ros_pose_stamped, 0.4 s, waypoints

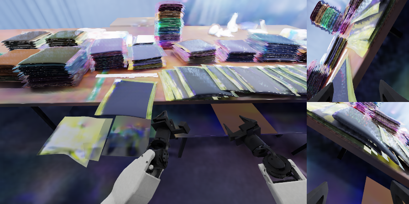R 522 -311 42, 98 19 -9, 21 -85 48, 76. L 536 -3 68, 96 -27 -10, -22 -49 -85, 55. Base. Head 0 44. Camera 158 56 513, 73 1 -68, 0 -100 -2
right_pose: {position: {x: 0.5220, y: -0.3111, z: 0.0423}, orientation: {x: 0.694, y: 0.253, z: 0.666, w: 0.104}}
right_gripper: {position: 0.0756}
left_pose: {position: {x: 0.5357, y: -0.0032, z: 0.0681}, orientation: {x: -0.592, y: 0.445, z: -0.627, w: 0.244}}
left_gripper: {position: 0.0551}
base: {forward: 0.0000, left: 0.0000, turn_left: 0.000}
head: {pan: 0.000, tilt: 0.764}

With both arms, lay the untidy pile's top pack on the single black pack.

right_pose: {position: {x: 0.5754, y: -0.3366, z: 0.0409}, orientation: {x: 0.584, y: 0.416, z: 0.671, w: 0.189}}
right_gripper: {position: 0.0685}
left_pose: {position: {x: 0.6022, y: -0.1051, z: 0.0724}, orientation: {x: -0.468, y: 0.558, z: -0.591, w: 0.348}}
left_gripper: {position: 0.0490}
base: {forward: 0.0003, left: 0.0000, turn_left: 0.000}
